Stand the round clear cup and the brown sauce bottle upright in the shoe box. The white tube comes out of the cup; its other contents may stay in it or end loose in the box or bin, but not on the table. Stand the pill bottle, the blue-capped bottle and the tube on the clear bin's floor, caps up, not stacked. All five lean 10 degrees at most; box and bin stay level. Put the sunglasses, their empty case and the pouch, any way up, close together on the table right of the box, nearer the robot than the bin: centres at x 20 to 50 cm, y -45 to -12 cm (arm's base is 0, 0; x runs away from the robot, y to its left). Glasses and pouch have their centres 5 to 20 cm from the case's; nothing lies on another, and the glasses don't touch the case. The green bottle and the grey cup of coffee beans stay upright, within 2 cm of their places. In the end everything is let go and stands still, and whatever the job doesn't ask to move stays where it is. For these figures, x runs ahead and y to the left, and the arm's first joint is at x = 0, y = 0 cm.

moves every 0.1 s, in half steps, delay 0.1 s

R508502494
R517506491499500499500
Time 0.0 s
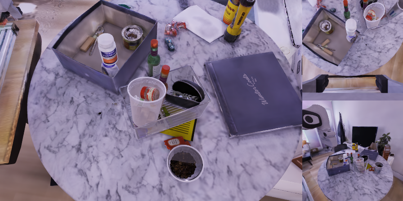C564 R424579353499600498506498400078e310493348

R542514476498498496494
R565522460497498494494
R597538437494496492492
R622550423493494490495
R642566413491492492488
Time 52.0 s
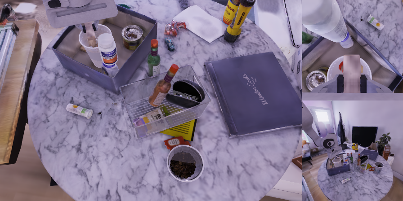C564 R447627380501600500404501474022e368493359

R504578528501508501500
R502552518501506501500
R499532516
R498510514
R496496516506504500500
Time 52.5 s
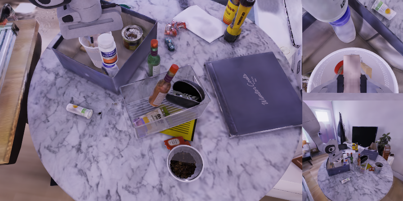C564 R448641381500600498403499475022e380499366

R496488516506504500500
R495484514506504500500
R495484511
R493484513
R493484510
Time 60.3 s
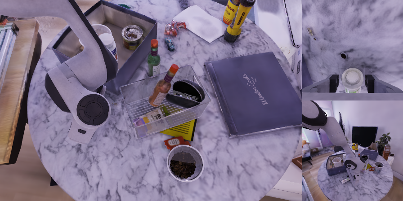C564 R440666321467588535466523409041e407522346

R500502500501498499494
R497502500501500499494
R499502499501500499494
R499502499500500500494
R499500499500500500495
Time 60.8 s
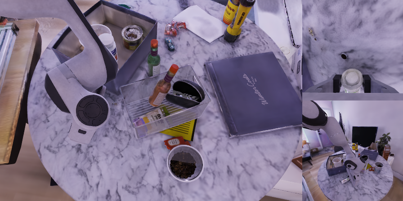C564 R440666321468588536466525409033e407522345

R497500500500500500495
R497500500500500500507
hold
hold
hold
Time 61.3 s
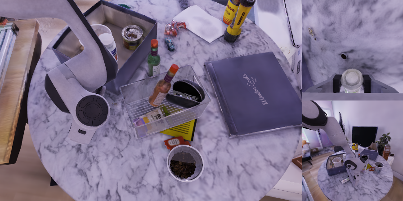C564 R440666321468588536466525409033e407521345

R499490499
R499480499
R505456491497498494500
R514432483494494489500
R534416461488488472500
R551408443480482460500
R563410427477476446500
R571418418477472437500
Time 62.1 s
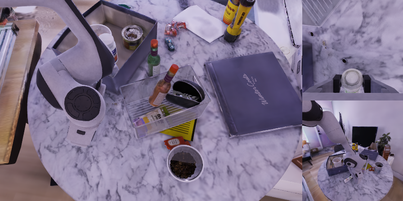C564 R448657313483595525478521405033e402515343

R574430416481472430500
R577440415485472428500
R577452415488472428500
R577460418491472431500
R563470441494478451500
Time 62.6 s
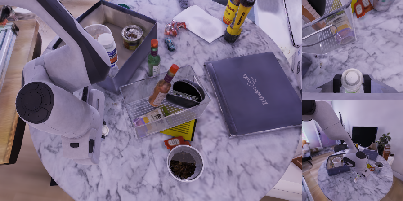C564 R461648296525596514502514401033e396510334

R572474441497478451500
R561482461499484463500
R578488452500482453500
R590494439502478442500
R604498425506472429500
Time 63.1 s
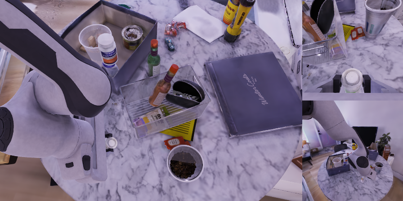C564 R470644287549586516517509402033e393513321

R610502409509470423500
R610504400510470422500
R601512413511474430500
R594516429512478440500
R578526455508484456500
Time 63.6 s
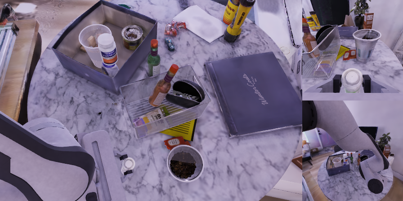C564 R483645271576557531535503406033e392523306

R566530474507488469500
R552528491505492480500
R542524499505494486500
R534510502502494489500
R527504501503496491500
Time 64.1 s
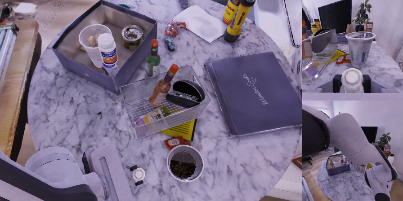C564 R488650267581548535539502408033e394533299

R521504501501496493500
R520504502501496493500
R517504502503496494500
R517504502503496494500
R514504502503496494500
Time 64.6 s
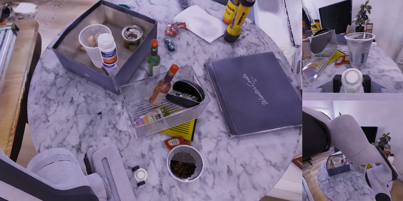C564 R489650267581547535539501408033e394534298

R511504502
R506504503
hold
R499504501
R497504503
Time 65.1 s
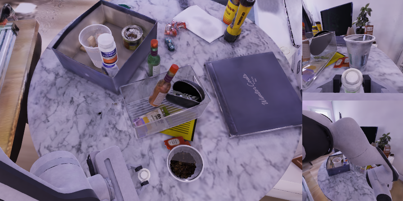C564 R491650267582544537540501408033e395536298

R497504503
R496504502
R496504502
R496502502
R497502503
R496502502
R496502502
R496502502499500501514
R496502502499500501514
R499500501499500501508
R501490499
R504482496
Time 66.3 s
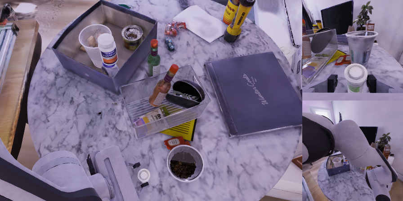C564 R490653268581545537541502409045e395537298

R504482493
R504482493
R503486494
R500492497
hold
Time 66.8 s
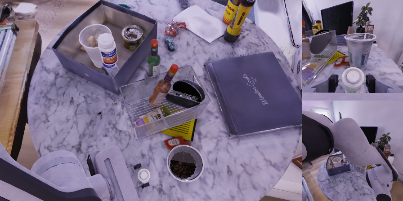C564 R491650267582545536541500409045e395536298

hold
R497502503
R497502503
R497502503
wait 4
R493494496
R484488493
R472472495499500504500
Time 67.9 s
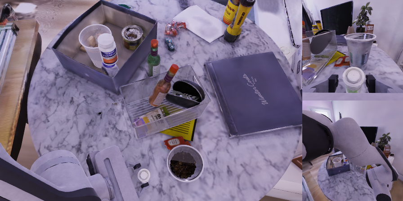C564 R490651267581545536540501408045e395534299

R460456498496498510500
R473436526491496522500
R487422551485496533500
R516410589479494546500
R535402618475494553500
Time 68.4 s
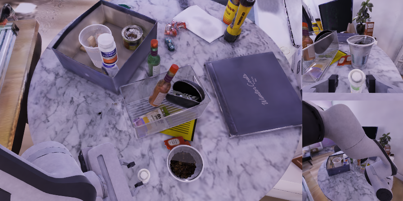C564 R488642270575557534540502408045e393525306

R544402632472494559500
R545408633471494558500
R541422623471496558500
R535436612471498558500
R535450606471500558500
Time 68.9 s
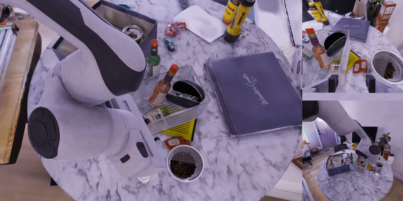C564 R499624296546586524545502411045e396513329

R537460606468500558500
R545468616468498563500
R553472619467498565500
R563480614465498566500
R571492608461498565500
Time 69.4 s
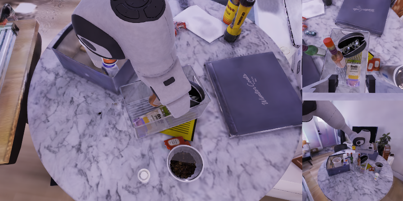C564 R505615322509599508546503411045e400513347

R572506595461498562500
R573516585462498558500
R569522567466496548500
R564524555469496542500
R552522535474496531500
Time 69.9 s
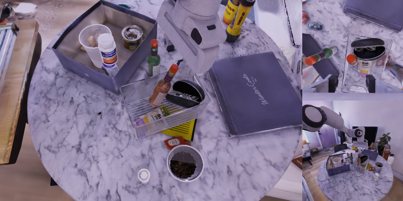C564 R514613341475596490547503412045e411529357

R545518523479496522500
R534512510485496513500
R524510498489498509500
R515508490492498506500
R508508488493498504500
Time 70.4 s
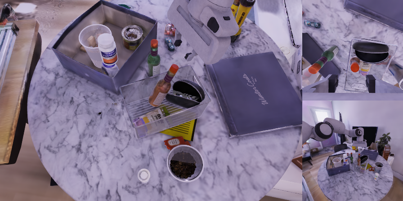C564 R519614346467593484547501412045e418545358

R505506491494498503500
R501506493496498504500
R504504496
R507498498
R507494501
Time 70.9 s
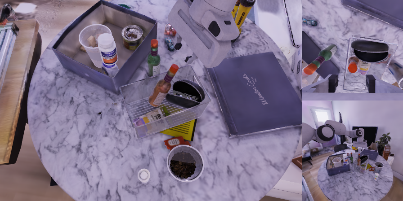C564 R519616344465592482547501412045e419549357

R506492503
R503492500
R500496500
hold
hold
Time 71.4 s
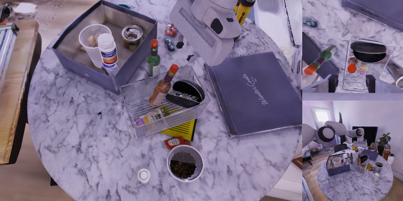C564 R520615344466592481548500412045e420550357

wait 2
R493512499
R490522496
R481546494499500499500
R476564491497498497500
R469572490
R462570491
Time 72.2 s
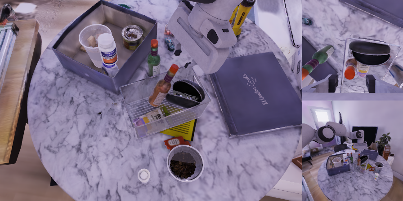C564 R518625342466592480548499412045e420550357

R464550494
R469532495
R477510501
R483496503
R489488506
